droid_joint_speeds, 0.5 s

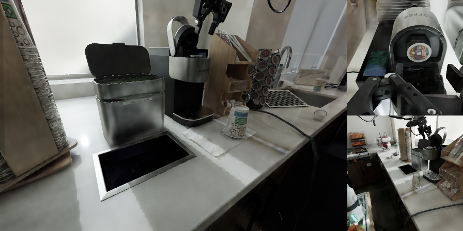R joints 0 5 8 -94 -6 121 9, 685 65 379, 39 -3 -92, 1 100 -2, 66. Camera 265 487 313, 74 -53 -42, -57 -82 3

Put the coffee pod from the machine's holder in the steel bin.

[-0.01, 0.01, 0.00, 0.01, 0.01, -0.01, 0.00, 0.26]
